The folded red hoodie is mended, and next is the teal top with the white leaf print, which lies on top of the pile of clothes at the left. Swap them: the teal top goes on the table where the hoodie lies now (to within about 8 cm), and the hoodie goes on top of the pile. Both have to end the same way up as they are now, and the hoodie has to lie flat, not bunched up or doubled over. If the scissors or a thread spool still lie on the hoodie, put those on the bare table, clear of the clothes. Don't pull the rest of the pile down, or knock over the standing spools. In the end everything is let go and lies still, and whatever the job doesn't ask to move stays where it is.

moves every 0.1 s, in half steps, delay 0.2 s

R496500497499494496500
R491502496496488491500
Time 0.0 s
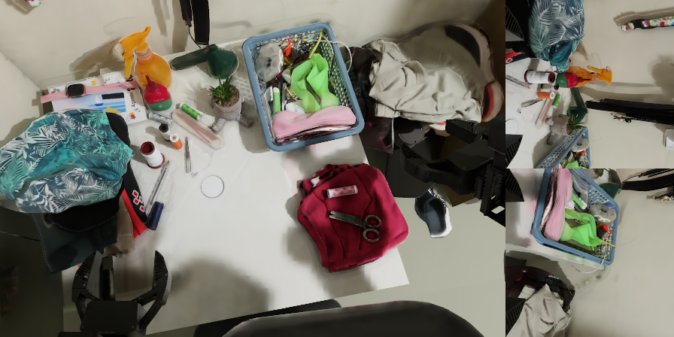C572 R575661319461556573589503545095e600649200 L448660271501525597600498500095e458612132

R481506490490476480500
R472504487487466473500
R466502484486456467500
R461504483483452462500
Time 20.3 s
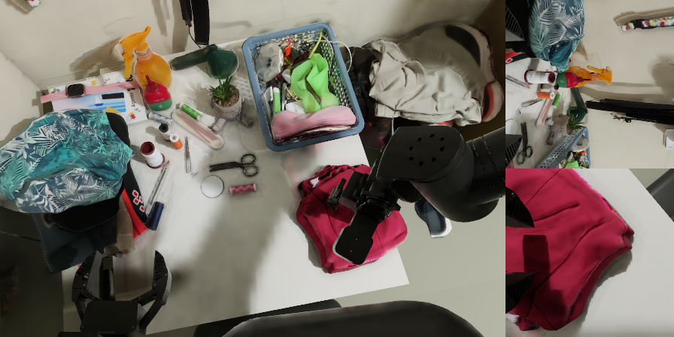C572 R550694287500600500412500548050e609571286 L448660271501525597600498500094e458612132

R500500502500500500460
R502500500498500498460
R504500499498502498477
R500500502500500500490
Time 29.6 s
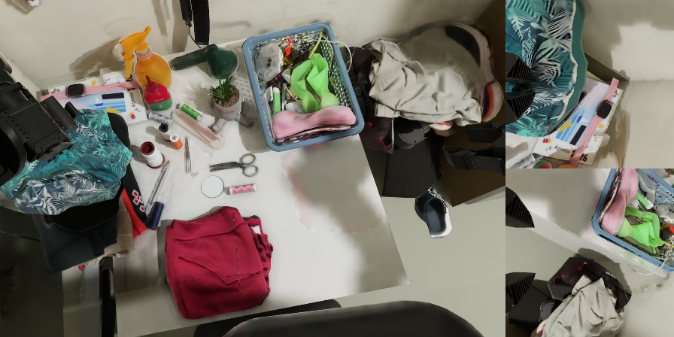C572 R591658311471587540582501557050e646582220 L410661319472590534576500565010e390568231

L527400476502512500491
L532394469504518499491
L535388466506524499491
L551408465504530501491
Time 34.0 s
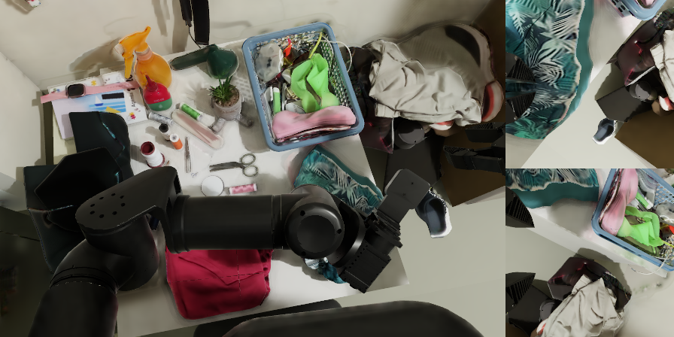C572 R591658311471587541582501557050e646582220 L555687283526591533580499440009e457629263

Le499492506
Le499492506
Le499492506
L500500500500500500540
L500498500500500500540
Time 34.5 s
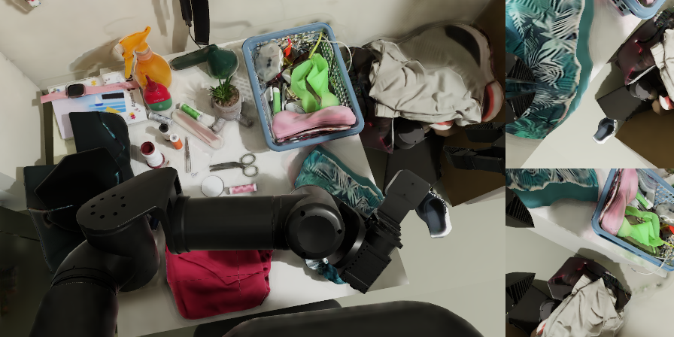C572 R591658311471587541582501557050e646582220 L556687283526591533580499439009e457629263

L500496500500500500535
L500496500500500500517e498484512
L498478502500500500505e494472519
L493462505
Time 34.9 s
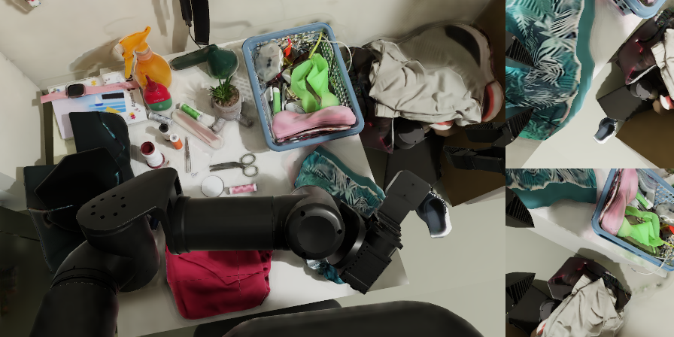C572 R591658311471587541582501557050e646582220 L556687282526591533580499439046e457628263

L482440507
L475426503
L449438501507500497500e440440528
L426458494507500495500e411438520
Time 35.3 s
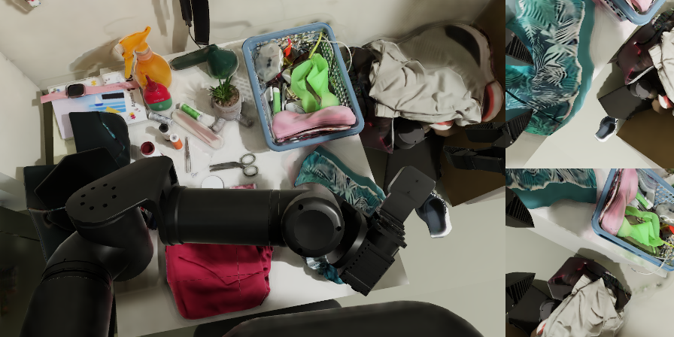C572 R591658311471587541582501557050e646582220 L553679281526591532579499439049e454623266

L394482489509502496500
L388496479509502494500
L385502475509502496500e371468460
L385504471507502493500e371456448
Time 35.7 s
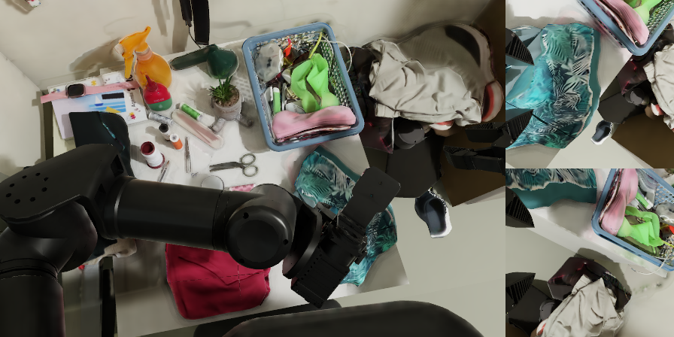C572 R591658311471587541582501557050e646582220 L537672280529588537579499439049e436615267

L382500478509502494500
L382504476507502495500
L397514477507500495500
L406526479507498497500
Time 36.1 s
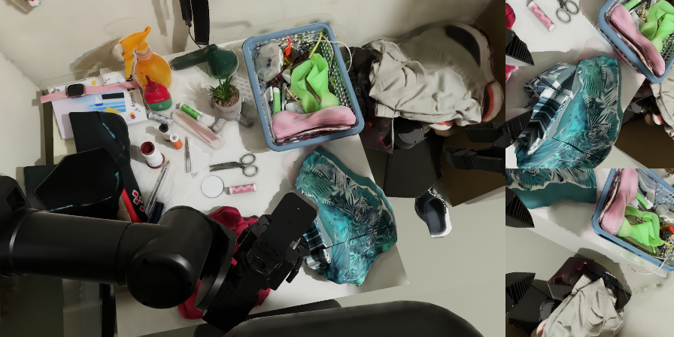C572 R591658311471587541582501557050e646582220 L513673275535584541578499438049e410610253

L424542474505500497500
L433552475503500496500
L438556472501498496500
L440554475503498496500
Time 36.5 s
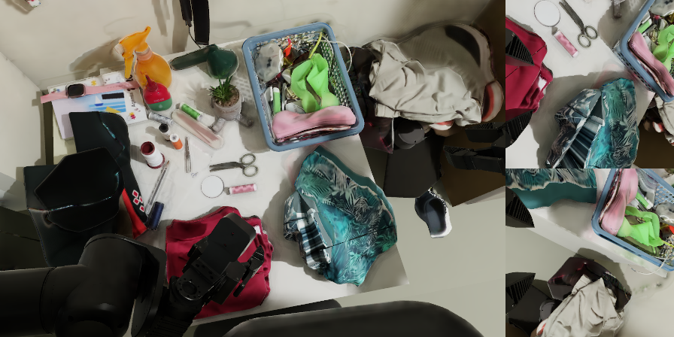C572 R591658311471587541582501557050e646582220 L496678271538580546578500437049e393606232

L455540481
L468528486
L486512497
L494506499
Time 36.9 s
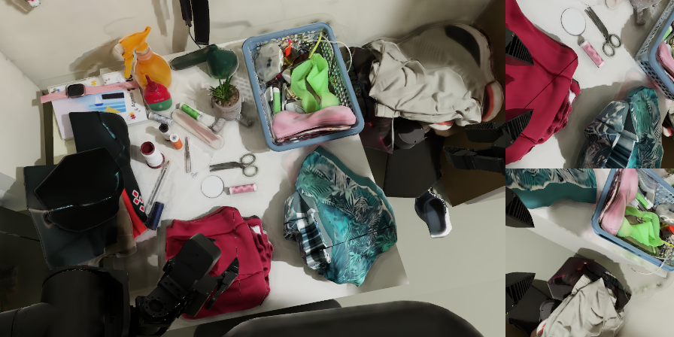C572 R591658311471587541582501557050e646582220 L486688267539579547578499437049e387605217

hold
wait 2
L503508505502498498500
L507516507
L508528503500496500500
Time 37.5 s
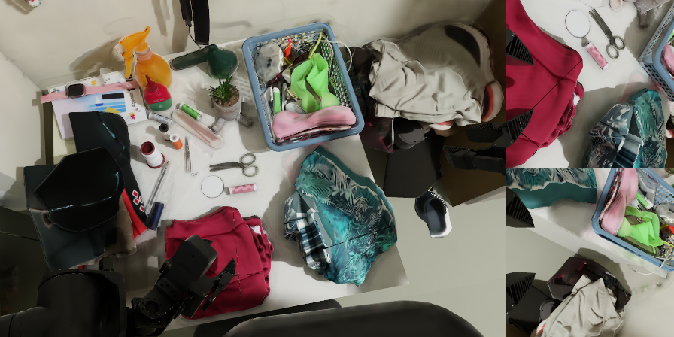C572 R591658311471587541582501557050e646582220 L485689267539579548578499437049e387605216

L507534505
L504526501
L500514500
L498504500500500500460
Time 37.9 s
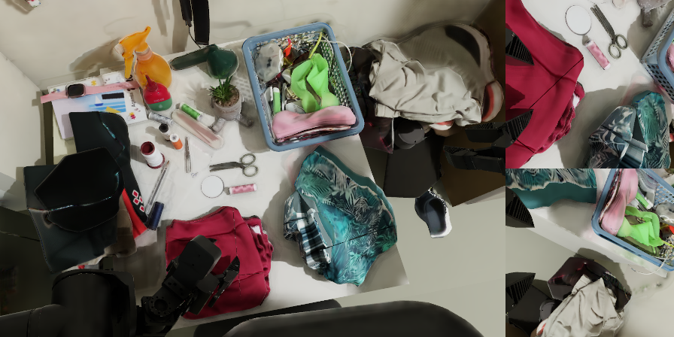C572 R591658311471587541582501557050e646582220 L486694268539578549579499439049e388608218

L496502499500500500460
L496502497500500502460
L494504497500498502476
L494504497498500502490
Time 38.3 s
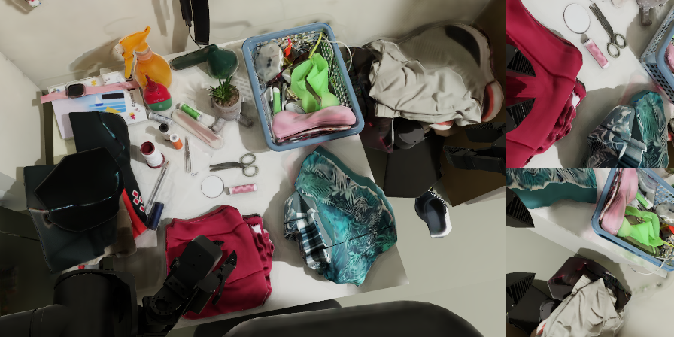C572 R591658311471587541582501557050e646582220 L487694269539577550579499439017e388609218

L494504497498500502491
L494504497498500502491
L494504497
L494504497
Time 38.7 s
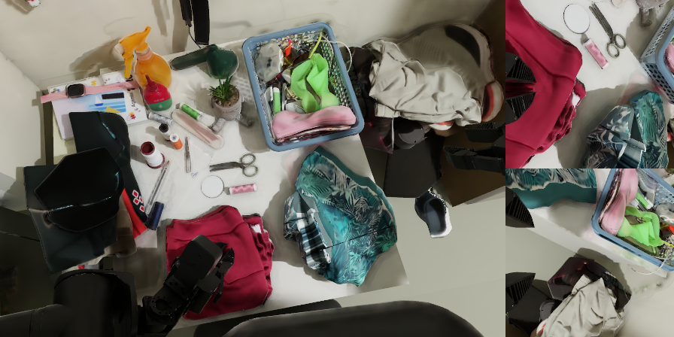C572 R591658311471587541582501557050e646582220 L487694269539577550579499439010e388609218

L494506497
L494504497
L494504497
L494506497
L496506499
L496492499
L494480499
L495450503
L498424510
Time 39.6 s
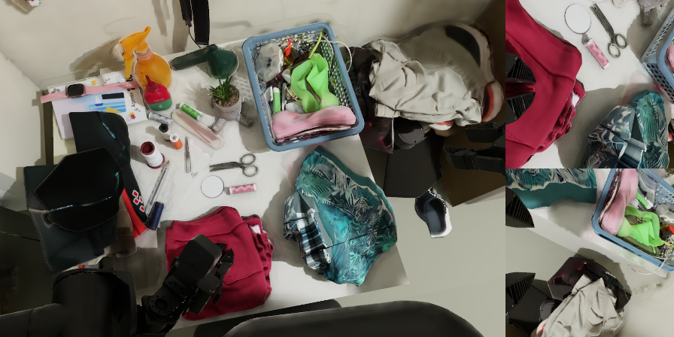C572 R591658311471587541582501557050e646582220 L486693268539578548579498439010e388607218

L499404518
L497392526506500499491
L495382538508500499491
L494378546508500499491
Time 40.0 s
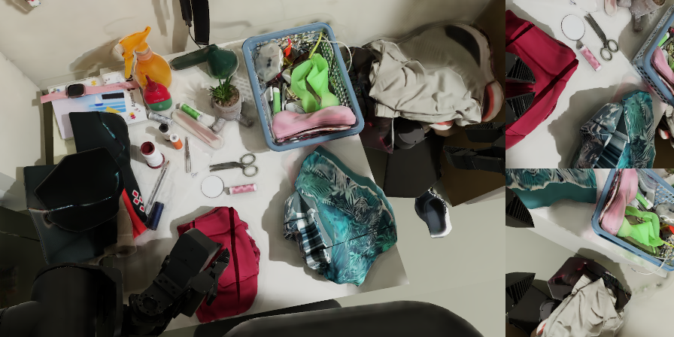C572 R591658311471587541582501557050e646582220 L485680268538580546579497439010e386601216

L486380556508500503491
L479384561507500507491
L463404579505500519491
L449422590503498529491
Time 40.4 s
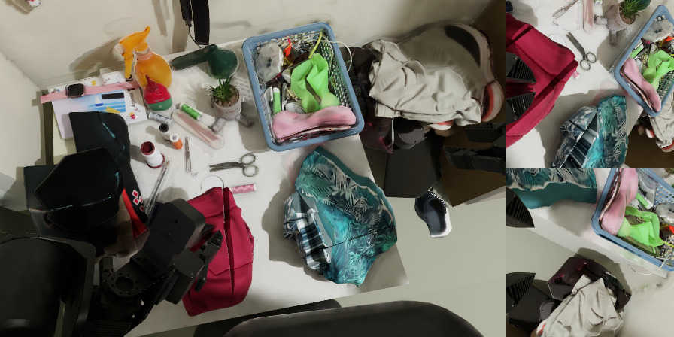C572 R591658311471587541582501557050e646582220 L483658274537581545579498439009e385591218

L435438596502498535491
L428450594501498539491e533432573
L414468582499498538491e529440552
L400482567497498538491
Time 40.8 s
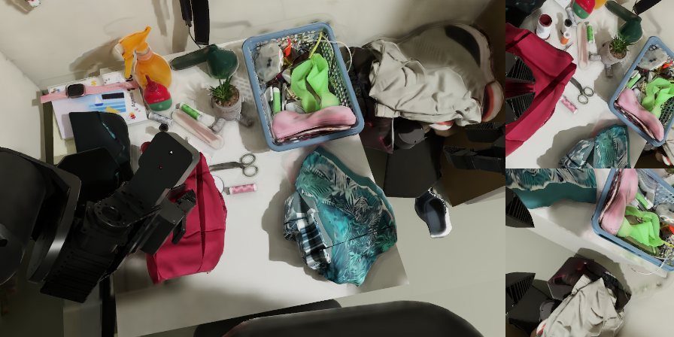C572 R591658311471587541582501557050e646582220 L471646289518588543578514439010e388581231

L396500548496498532491
L397508540499498528491
L406524523499498518491
L420536514501498508491e483510468
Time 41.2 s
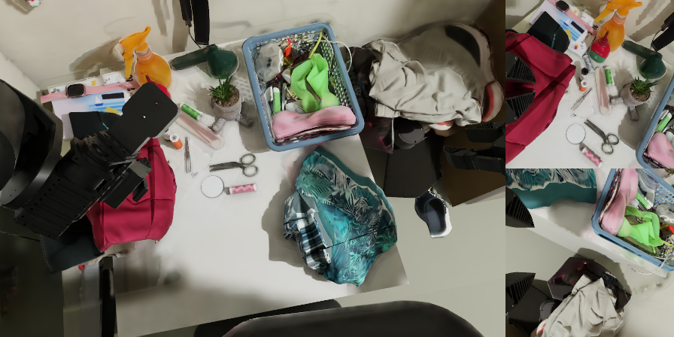C572 R591657311471587541582501557050e646582220 L450645300495591540572532438010e392574237

L427546501e478516455
L431546497
L436544494
L441542491
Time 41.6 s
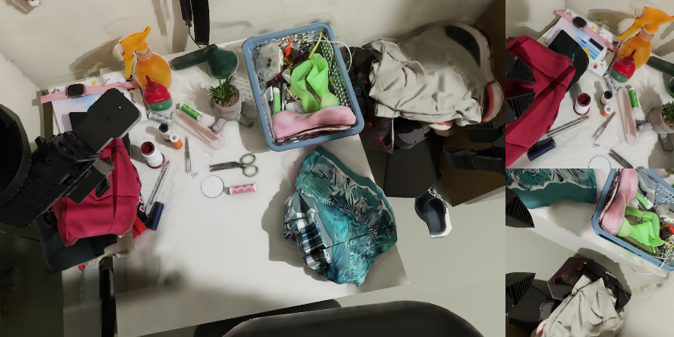C572 R591657311471587541582501557050e646582220 L433653302489591540570536438010e389577230

L445534490
L447530488
L455522492501500496491
L461518493501500492491e490504445
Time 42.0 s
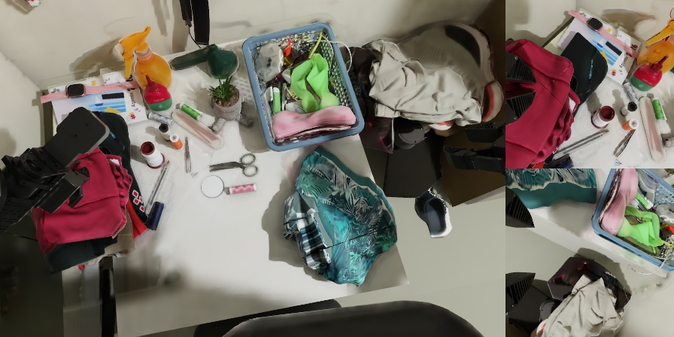C572 R591657311471587541582501557050e646582220 L420661301489591540570536438010e385582219

L478512498506500479491
L490508500508500467491
L498506502509500461491
L500508500508498457491
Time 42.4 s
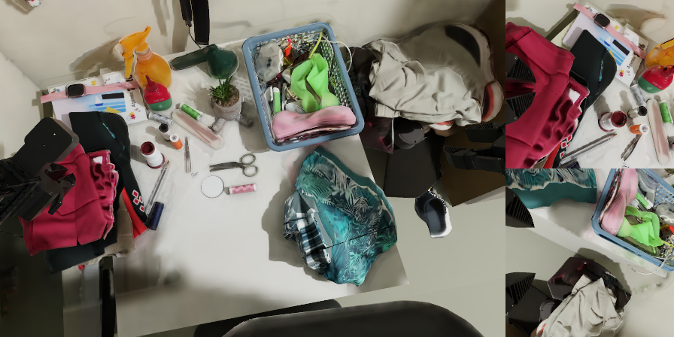C572 R591657311471587541582501557050e646582220 L414665299500591541574528439010e383584207

L500510500508498457491
L500510500507498461491
L498508500505498472491
L498506500504500480491
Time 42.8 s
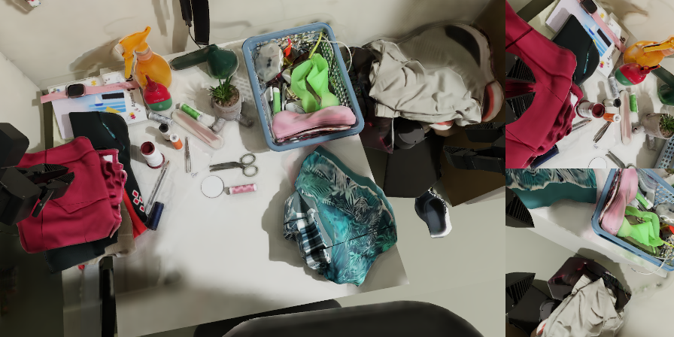C572 R591657311471587541582501557050e646582220 L415667300527584547579508440010e383588194

L500502500502500490491
hold
hold
hold
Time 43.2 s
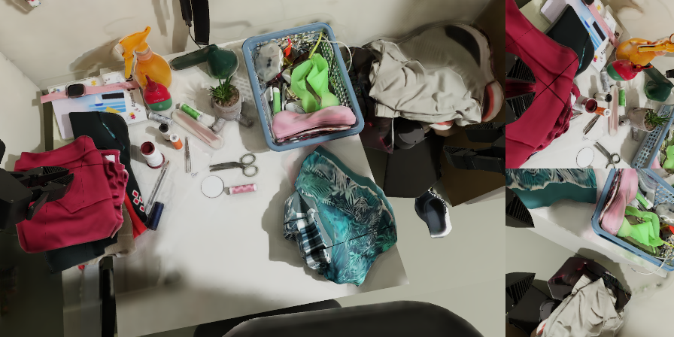C572 R591657311471587541582501557050e646582220 L415668300537579549580500440010e383589190

hold
L500498502502500500536
L500498502502500500536
L500498500500500500530
L500496500500500500513
L500480498
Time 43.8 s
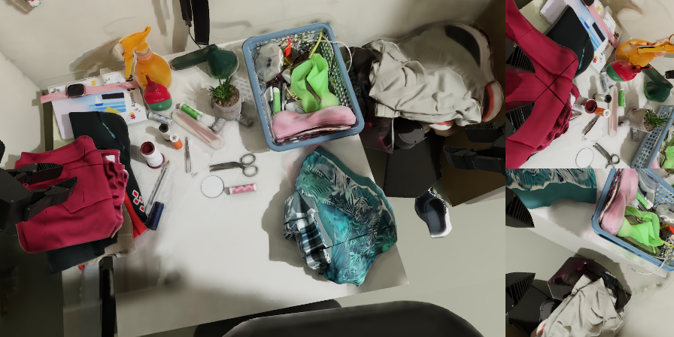C572 R591657311471587541582501557050e646582220 L415668300536579549580500440036e384589190

L501466494
L499438492
L498420487
L501414474
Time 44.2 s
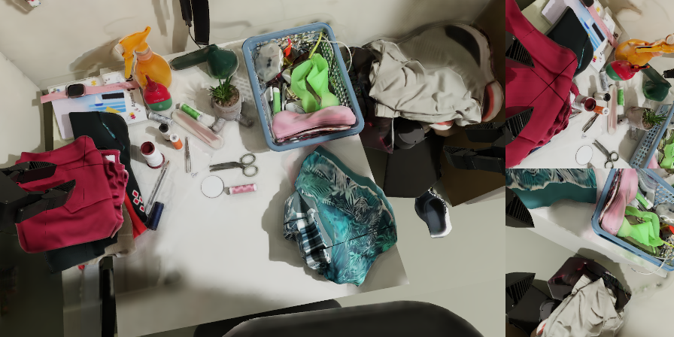C572 R591657311471587541582501557050e646582220 L415663298536580548580499441044e384589188

L504418456
L510430435
L514436423
L511456439
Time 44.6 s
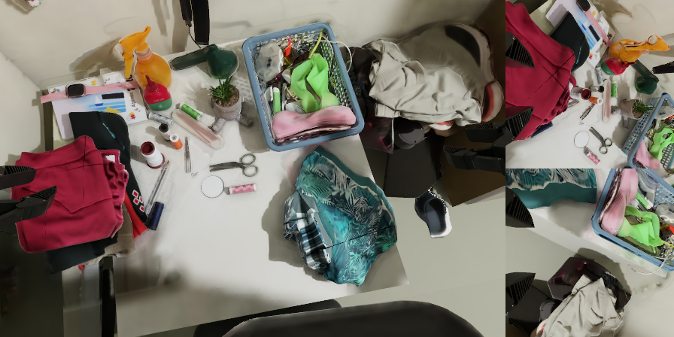C572 R591657311471587541582501557050e646582220 L415648290537580548580499441044e386590179

L507470463
L503486482
L501492496
hold
